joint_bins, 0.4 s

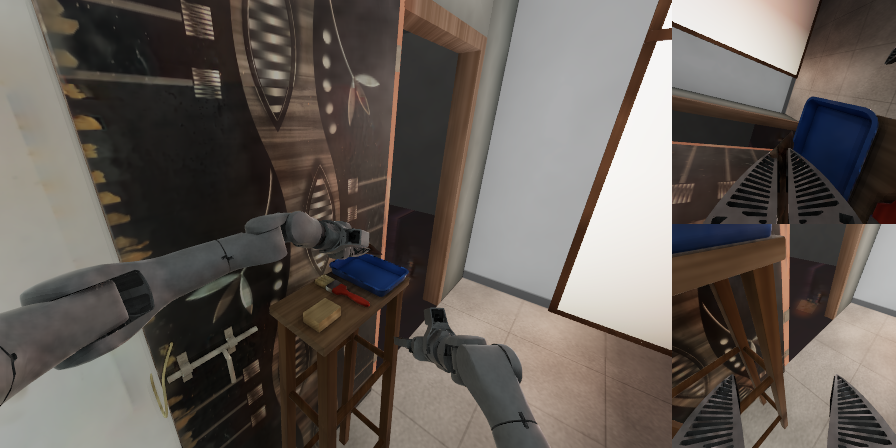R joints -67 0 0 -102 1 -55 0, 533 -225 -377, 77 2 -64, 0 -100 -2, 119. L joints 7 33 68 -85 9 15 -29, 647 -68 -109, 68 -57 -46, -52 7 -85, 10. Base. Camera -113 24 266, 93 0 -37, 0 -100 0

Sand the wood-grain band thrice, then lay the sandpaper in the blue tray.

128 128 128 128 128 128 128 253 107 111 149 166 142 91 109 0 128 128 128
